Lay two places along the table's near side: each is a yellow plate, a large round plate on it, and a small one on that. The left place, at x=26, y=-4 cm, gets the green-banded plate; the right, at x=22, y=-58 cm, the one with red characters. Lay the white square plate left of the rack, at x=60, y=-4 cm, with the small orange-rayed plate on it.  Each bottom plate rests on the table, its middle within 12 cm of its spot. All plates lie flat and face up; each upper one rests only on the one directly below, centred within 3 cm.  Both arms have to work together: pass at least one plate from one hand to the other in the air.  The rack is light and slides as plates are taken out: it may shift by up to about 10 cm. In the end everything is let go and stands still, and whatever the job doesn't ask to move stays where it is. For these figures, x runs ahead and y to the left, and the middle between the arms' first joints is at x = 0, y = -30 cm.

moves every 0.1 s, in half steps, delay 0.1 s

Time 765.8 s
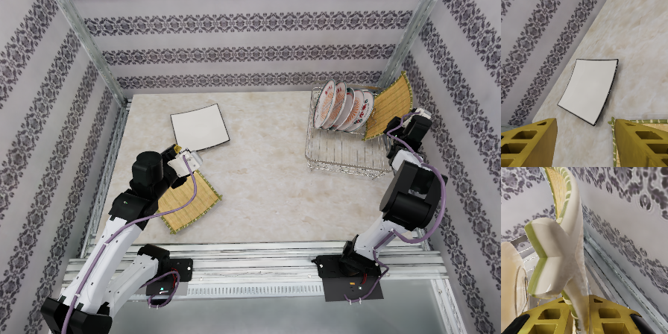C560 R626694408528536589584535459008 L450676360526545585556564449041

R507330505529502475493 L539502497518514511500
R508334501531502473493 L522496502515508509500
R504344499531500475493 L514494502513504506500
R501358496528498476493 L503492505511500504500
R499344496523498473493 L531500499515508509500
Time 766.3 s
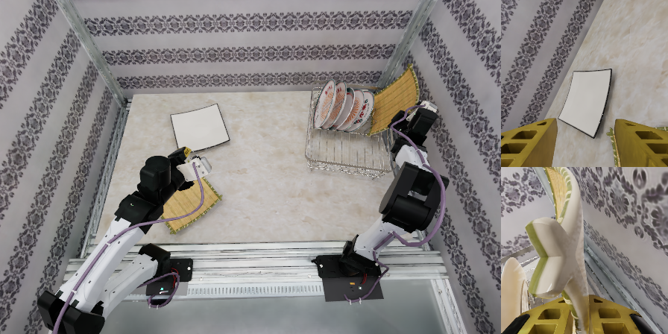C560 R628688409531535589585533458008 L456677359531542585548570448041

R496348497523498473493 L529504499513508508500
R497352495525498474493 L520502499511506506500
R495334491525498470493 L528504503515508509500
R493348493523496472493 L524504504513506506500
R493354495525496472493 L520504503511504506500
